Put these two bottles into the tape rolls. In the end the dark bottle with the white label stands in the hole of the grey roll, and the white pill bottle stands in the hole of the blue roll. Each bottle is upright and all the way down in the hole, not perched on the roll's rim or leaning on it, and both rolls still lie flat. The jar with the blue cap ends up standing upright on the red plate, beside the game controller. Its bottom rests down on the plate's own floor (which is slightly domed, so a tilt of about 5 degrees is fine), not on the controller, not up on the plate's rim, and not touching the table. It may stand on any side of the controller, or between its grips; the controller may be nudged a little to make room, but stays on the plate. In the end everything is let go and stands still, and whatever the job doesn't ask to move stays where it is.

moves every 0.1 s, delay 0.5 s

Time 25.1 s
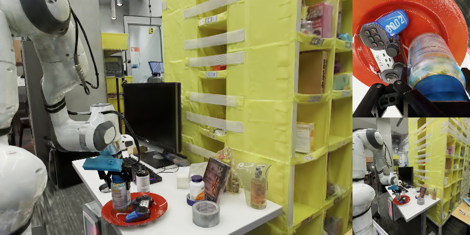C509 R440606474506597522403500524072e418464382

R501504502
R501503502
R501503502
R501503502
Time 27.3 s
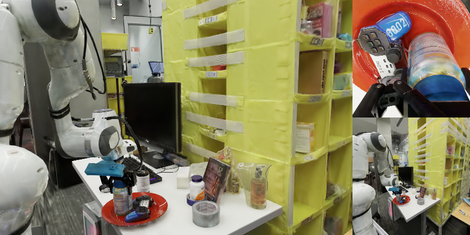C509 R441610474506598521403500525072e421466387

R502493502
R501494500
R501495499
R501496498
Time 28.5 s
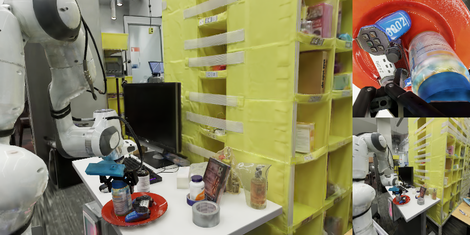C509 R442610475506598521403500526087e421466386

R524483579492500503500
R527502587491501503500
R529515592490502504500
R526525582492502504500
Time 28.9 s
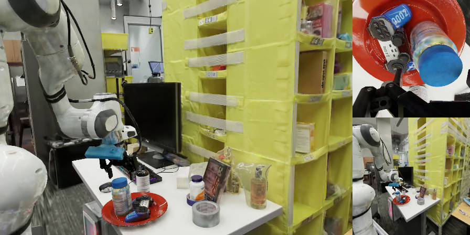C509 R443594477506598519404500527087e416463378

R523529572493502503500
R515532550495502502500
R508533533497502501500
R502526520
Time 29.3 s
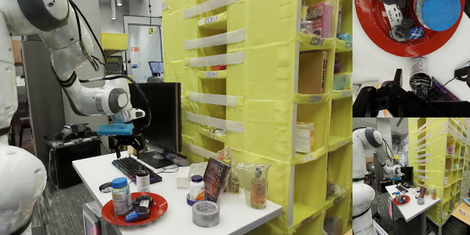C509 R449582495505599514404501526087e419465383

R500518512
R500511509
R500507507
R500508506
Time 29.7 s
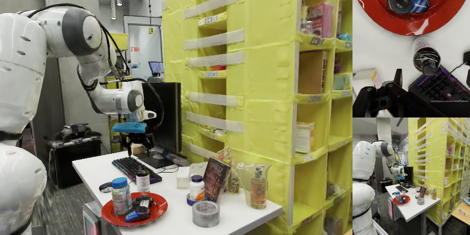C509 R456587512502600509404499527087e429474399

R500508505
R500507504
R501505503
R501502501
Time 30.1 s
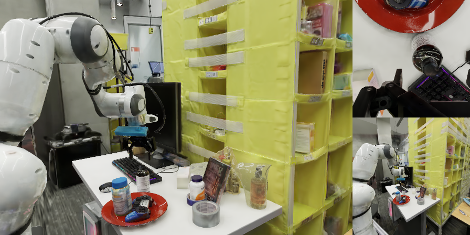C509 R456591514501600509404499528087e431477403

hold
R500498499
R499498498
R499498498
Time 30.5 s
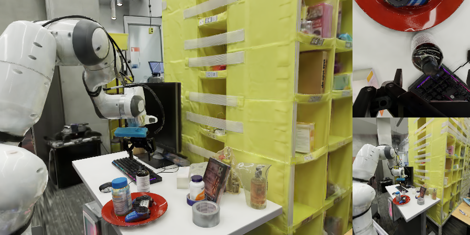C509 R456593515502600508404500529087e431478404

R499499498
R499499498
R499498498
R499498498
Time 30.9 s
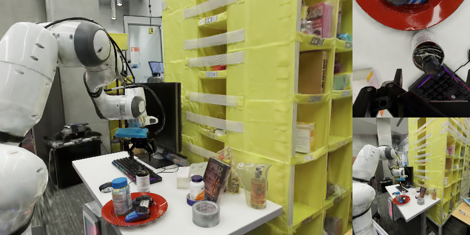C509 R456593516502600508404500529087e432479406

R499498498
R500507500
R500515501
R501527503501499500500
R501539505502500499500
R502546506
R502548507503500500500
R501541507503500500500
R502532507503500500500
R501521504
R500513502501500500500
R500508502
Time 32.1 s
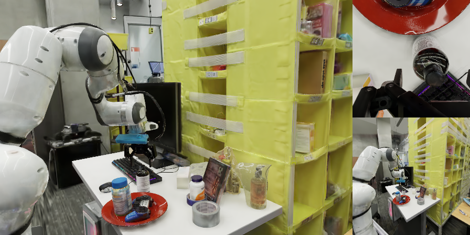C509 R456602515502600506404501528087e433482408

R501506503
R501506503
R501506503
R501506503
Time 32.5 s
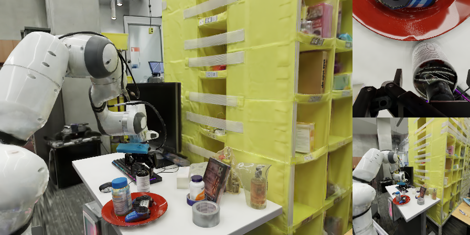C509 R456610515502600506404500528087e434485412

R501506503
R501505503
R501504504
R501502504
R501501503
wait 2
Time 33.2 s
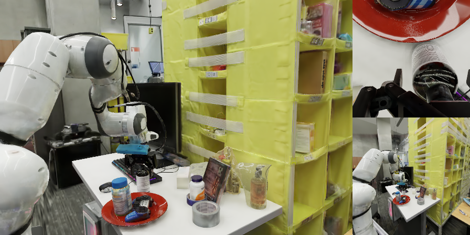C509 R456611515502600505404500528087e434486412

hold
hold
R500499500500500500460
R500499500500500500460
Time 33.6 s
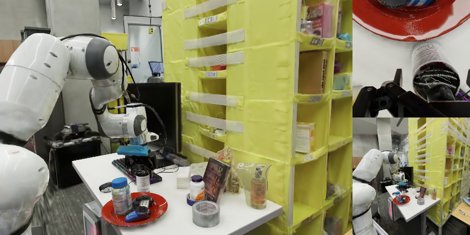C509 R456612515502600507404500528087e435486412

R500499500500500500460
R500499500500500500460
R500499500500500500460
R500499499500500500460
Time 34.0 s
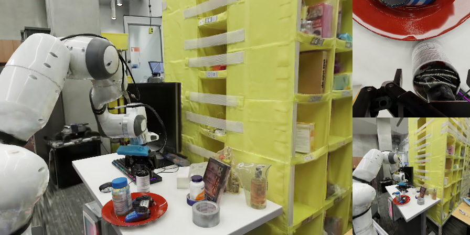C509 R456612516502600507404500528085e435486412

R500499499500500500460
R500499499500500500460
hold
hold
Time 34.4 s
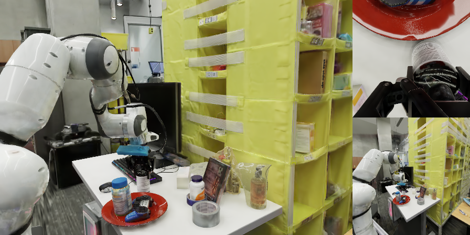C509 R456612516502600507404500528059e435486412

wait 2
R499491498
R499482496499500500490
R499463495498501501490
R498444493498502501490
R504435488498504501490
R509433483499506502490
R525449468499509502490
R540466453499511502490
